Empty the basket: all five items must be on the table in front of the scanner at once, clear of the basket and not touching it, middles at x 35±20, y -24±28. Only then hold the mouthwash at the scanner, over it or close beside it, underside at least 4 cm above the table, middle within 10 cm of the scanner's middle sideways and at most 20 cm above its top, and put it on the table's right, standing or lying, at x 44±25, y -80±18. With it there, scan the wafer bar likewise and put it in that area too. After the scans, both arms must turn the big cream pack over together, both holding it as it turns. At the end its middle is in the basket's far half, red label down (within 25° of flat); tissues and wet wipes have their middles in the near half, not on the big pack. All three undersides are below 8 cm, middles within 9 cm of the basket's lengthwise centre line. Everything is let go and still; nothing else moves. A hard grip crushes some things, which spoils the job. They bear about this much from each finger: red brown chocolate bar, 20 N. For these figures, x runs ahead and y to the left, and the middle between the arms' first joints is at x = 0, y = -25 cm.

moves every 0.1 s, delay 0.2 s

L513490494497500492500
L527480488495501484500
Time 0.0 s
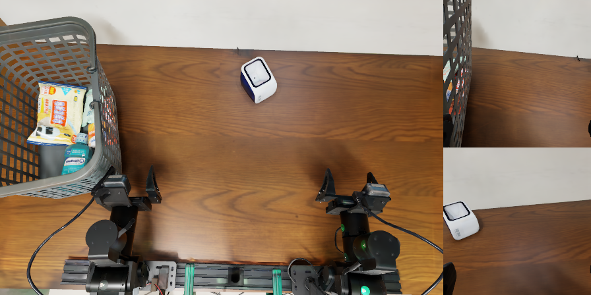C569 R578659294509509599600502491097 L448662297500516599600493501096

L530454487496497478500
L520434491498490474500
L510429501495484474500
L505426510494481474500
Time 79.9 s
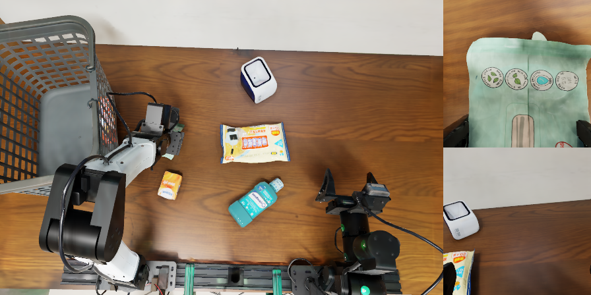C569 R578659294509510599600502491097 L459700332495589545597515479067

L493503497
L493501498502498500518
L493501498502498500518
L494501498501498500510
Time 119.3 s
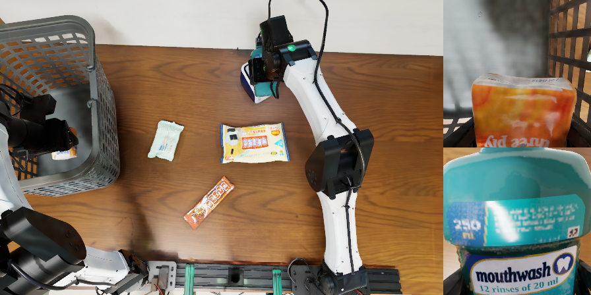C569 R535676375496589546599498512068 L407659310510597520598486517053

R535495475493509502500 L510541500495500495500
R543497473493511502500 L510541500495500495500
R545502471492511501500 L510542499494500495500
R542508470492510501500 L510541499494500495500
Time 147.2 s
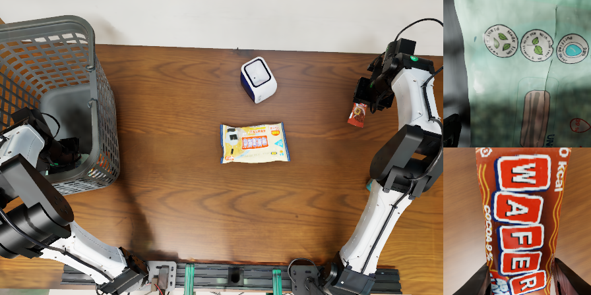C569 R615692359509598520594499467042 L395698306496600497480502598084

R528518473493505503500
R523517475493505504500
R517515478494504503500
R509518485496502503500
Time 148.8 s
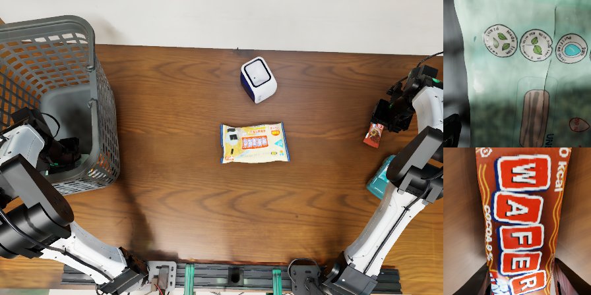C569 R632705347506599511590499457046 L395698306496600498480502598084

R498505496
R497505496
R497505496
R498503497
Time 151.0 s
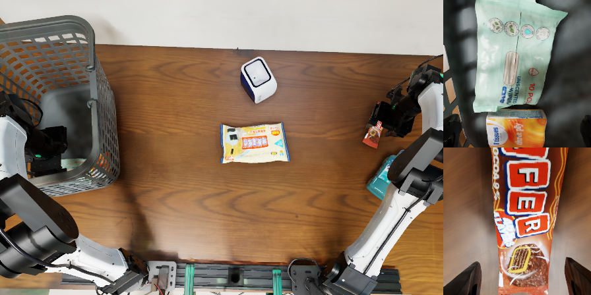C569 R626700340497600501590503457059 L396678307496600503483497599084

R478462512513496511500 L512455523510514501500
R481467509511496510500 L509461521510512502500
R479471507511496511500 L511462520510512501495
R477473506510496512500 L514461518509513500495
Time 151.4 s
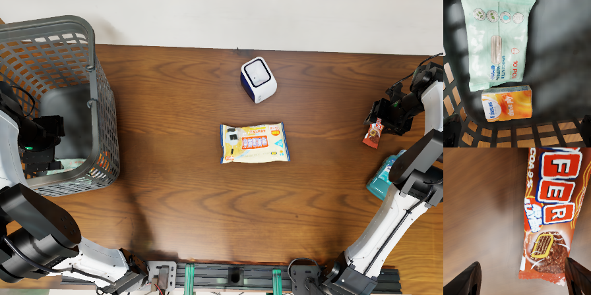C569 R622696341489599505591512460059 L398669310497600508491492599084

R474471505510495514500 L516456520510514501495
R480470509511496511500 L514462519510512501500
R479470508512496511500 L516461517510512501500
R477470507512496512500 L518460515510513501500
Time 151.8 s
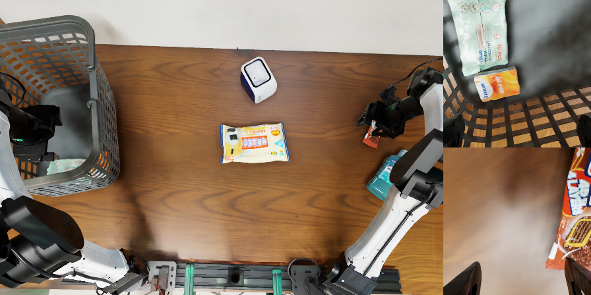C569 R614696339473596506589527463059 L401656314498599517501483599078

R474470506511495514500 L521456516511514501500
R479470509511496511500 L518462514510512501500
R478471509512496512500 L520463512511513501495
R476472507512496513500 L524463510510514501495
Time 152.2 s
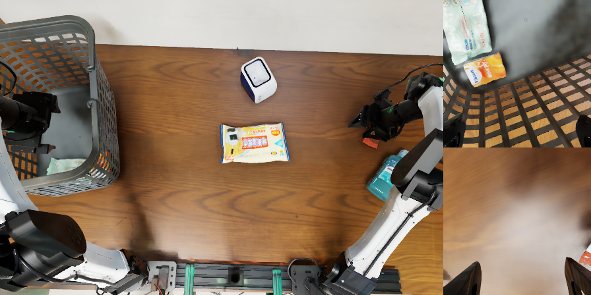C569 R607696337460592507585540466059 L406645316500597525510475596078

R473471506512496514500 L529458510511515501500
R479471509512496511500 L524464510511513501500
R478470509512496512500 L527466509511514500500
R475471508512496513500 L532468508510515499500
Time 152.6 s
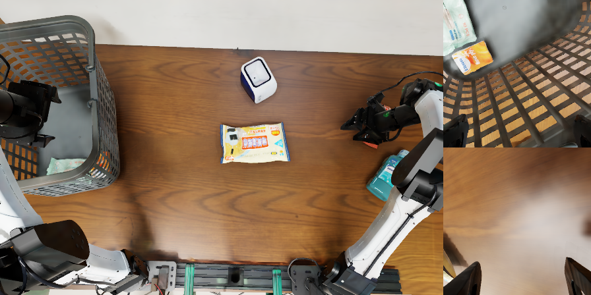C569 R600696335448585508580552469059 L412634317502594533520467592074

R470472506511496515500 L538466509511517499500
R475472508511496512500 L531471508510514499500
R474471509512496512500 L534474508509515499495
R472472507513496514500 L539477509509516498495
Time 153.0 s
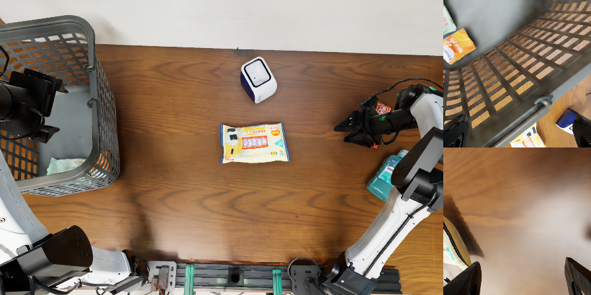C569 R593695334436577509572563472059 L420625318507591541530459586074

R469473505512496516500 L546477510509518497494
R468472506513496516500 L549482510509518495500
R467472507514496516500 L550488511508519494500
R468473506513496517500 L550494512507519494500
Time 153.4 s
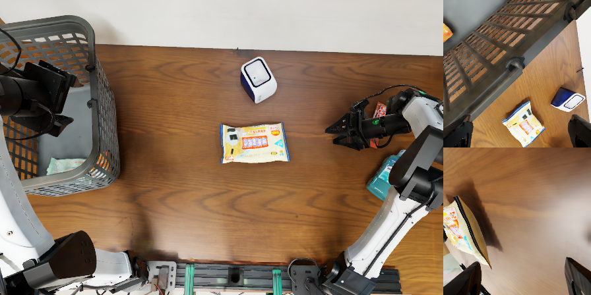C569 R585695332426566508563574476059 L431619319515588545540452578066

R468473506513497517500 L549507513505519493495
R468475507513497517500 L548516513503518492495
R468478505512498517500 L547520511502517492495
R467479505512498518500 L545522510502516492500
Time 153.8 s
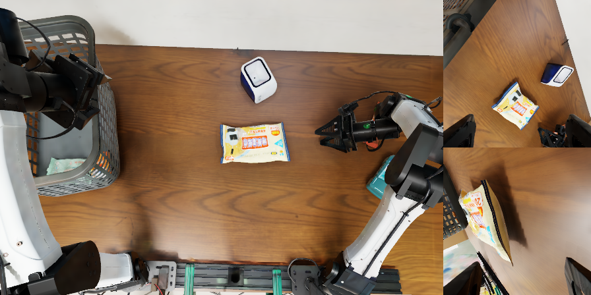C569 R575693330415553508551584482059 L445618322528583549550444566062

R466482503512498518500 L544524508502516491500
R466484504512499518500 L542525507502516491500
R476488506510500514500 L542527506501515491500
R487489509508501509500 L542528506502515491500
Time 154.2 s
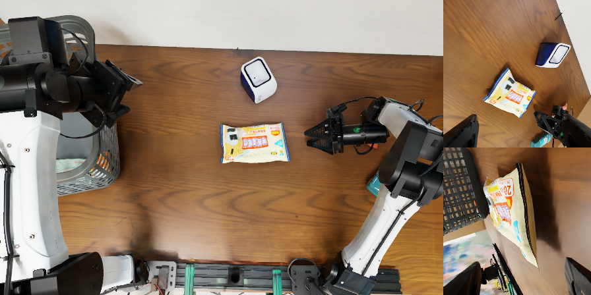C569 R564690328408538507537592489059 L457626326540579546555439557059

R496490510507502505500 L541529505502515491500
R498490510505502503500 L539530503501515490500
R499492509504502503500 L539530502501515490500
R499492509504501502500 L539531502502515490500
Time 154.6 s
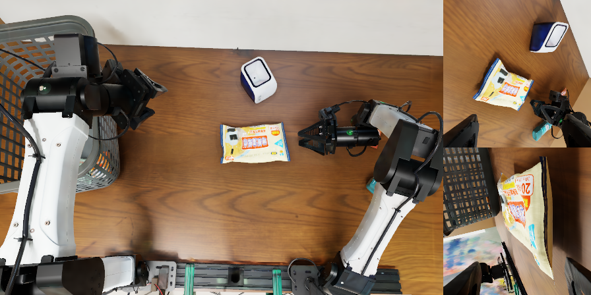C569 R560689328405530508530595492059 L466635329550575543557434549059

R499493508504501502500 L539534501502515490500
R500495507504500501500 L539537500500515490500
R500496506 L538538500499515490500
R500498504 L537542500499515489500
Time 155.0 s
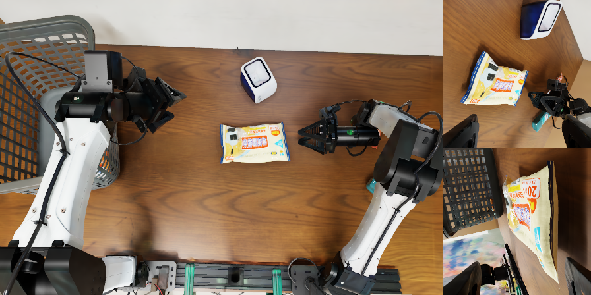C569 R560688329404528510527596494059 L477645330562567540556426537059

L536546498499515489500
L535546496498515489500
L533547493499516488500
L531548491500516487500
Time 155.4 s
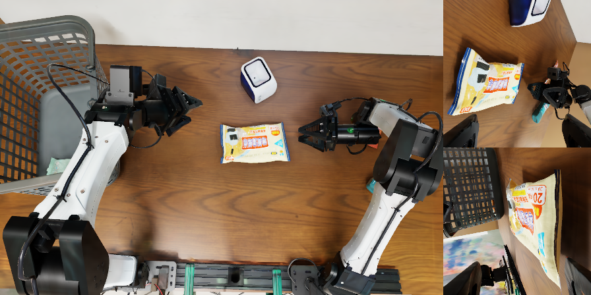C569 R560687330404527510527596496059 L486656332573559535552419527059

L529549488499516487500
L524546485499516487500
L518541484499514487500
L514534484500513488500
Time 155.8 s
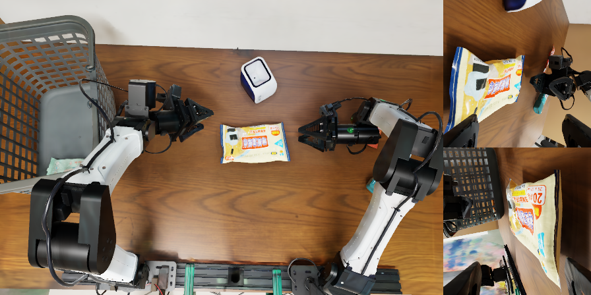C569 R560687330404527510527596496059 L493669332582549529545413517059

L511525486499510491500
L508521486499509492500
L504519488499508492500
L503520489499507492500
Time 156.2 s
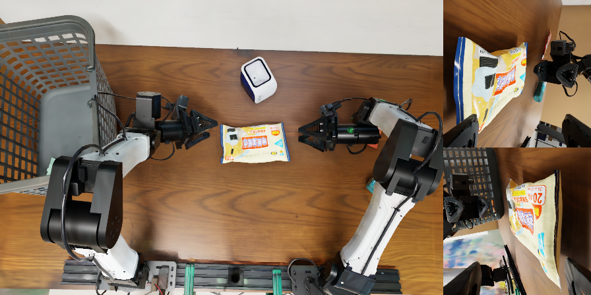C569 R560687330404527510527596496059 L495678330589540523538408511059

L501520489499506493500
L501518489498506494500
L501518490498506494500
L500518491499505494500
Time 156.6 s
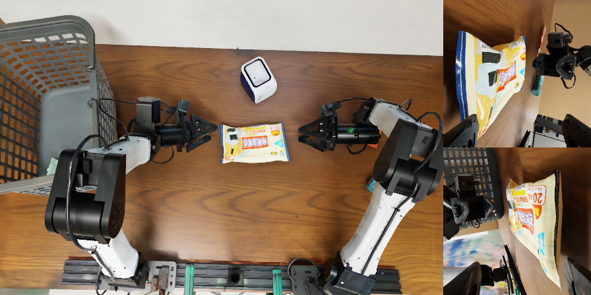C569 R560687330404527510527596496059 L496680328592535520534406507059

L500517491499505495500
L501515491498504496500
L502511493498504497500
L502510494498503497500
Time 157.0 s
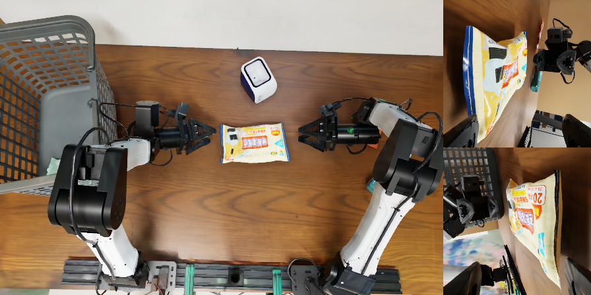C569 R560687330404527510527596496059 L495683327593531518530405505059

L502511495497503498500
L502511495497503498500
L502509496498502498500
L501503499
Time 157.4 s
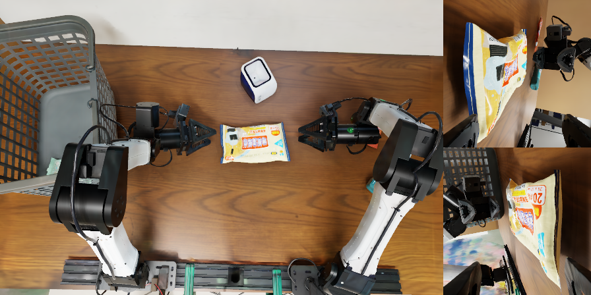C569 R560687330404527510527596496059 L495684326594530517529404506059

hold
hold
hold
hold
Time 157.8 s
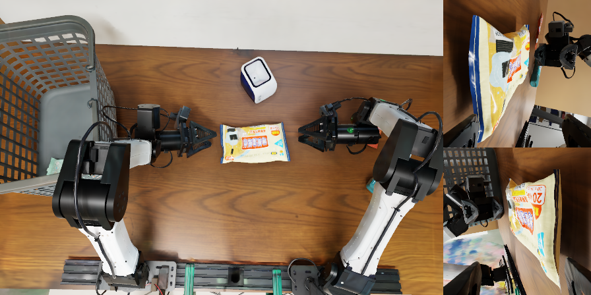C569 R560687330404528510527596496059 L495686325595528515528404506059

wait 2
R497514499 L502515501500501501500
R493529498500498500500 L505529502499503501500
R490538496498498500500 L507538503499504501500
R491530494496498501500 L507523505502504500500
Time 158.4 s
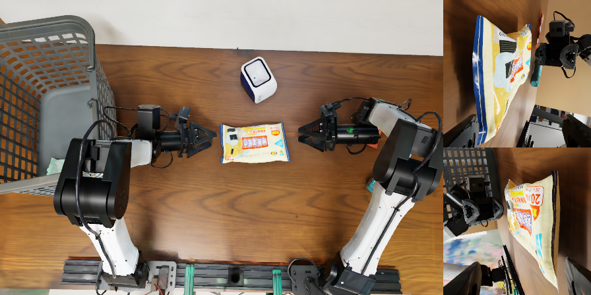C569 R560689331405528510528596498059 L495689325595528514528404507059

R495514494497499501500 L505505507505503500500
R498505495 L505495507506502500500
R493502496499499500500 L511496506504503500500
R487502495499497500500 L517497505503505500500
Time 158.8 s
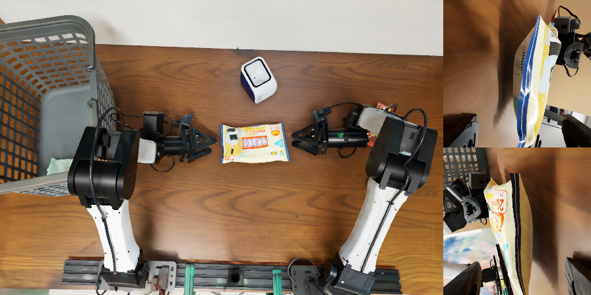C569 R557697330404528508528596498059 L495698325595529512528405509058

R482502494498495500500 L522498504502507500500
R480502494498494500500 L524497504502508500500
R483502495498495500500 L523497504502507500500
R486502497499495500500 L521497503503507500500
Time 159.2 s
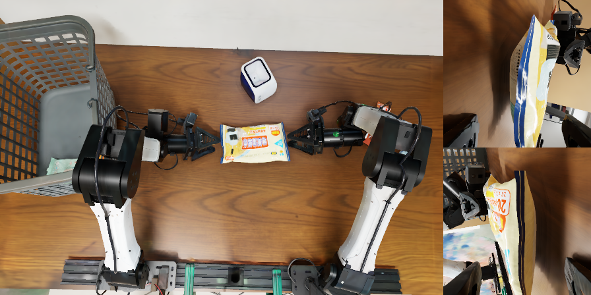C569 R553698330404528504528596499059 L499698326595529509529404507058

R489501498499496500500 L519497503502506500500
R492501499 L514497503502505500500
R493501499 L513497502502504500500
R492501499500498500500 L514497502503505500500
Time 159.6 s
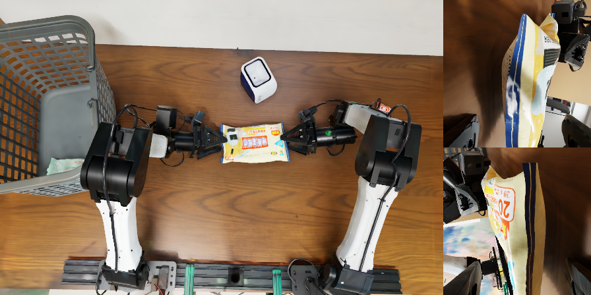C569 R549698329404528498528596499059 L504698326596529503529404505058

R491501499500497500500 L516497502502505500500
R490501499500497500500 L516497502503505499500
R493501499 L513497502502504499500
R497501499 L510497502502503500500
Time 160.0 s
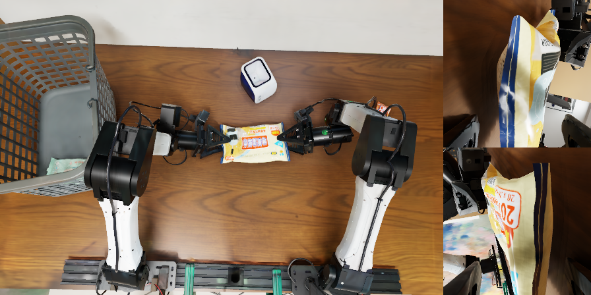C569 R546698329404528496528596500059 L506698326596529501529404504058

L509497502502503500500
R500501500500500500495 L508497502502502500500
R500501500500500500495 L508497502
R500501500500500500490 L508497502
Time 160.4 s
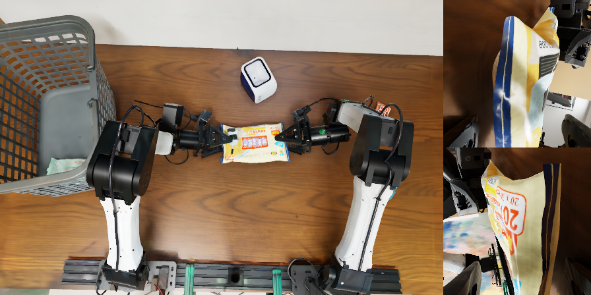C569 R545698328404528495528596500058 L507698326596529499529404504058

R500500500500500500490 L506498502
R500500500500500500490 L503498502
R500500500500500500490
R499499501500500500490
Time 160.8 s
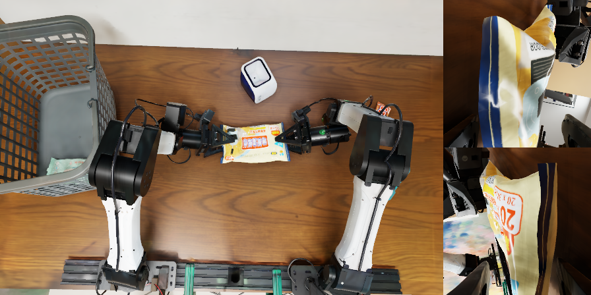C569 R545698328404528494528596500047 L509697326596528498529404502058

R499498501501500501490
R499497501501500501490
R499497501501500501490
R499497501500501501490
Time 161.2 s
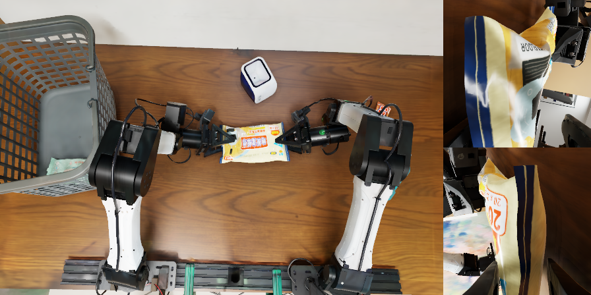C569 R545699328404529494529596500032 L509697326596528498528404501058

R499497501500501501490
R499497501500501501490
R499497501500501501505
R499497501
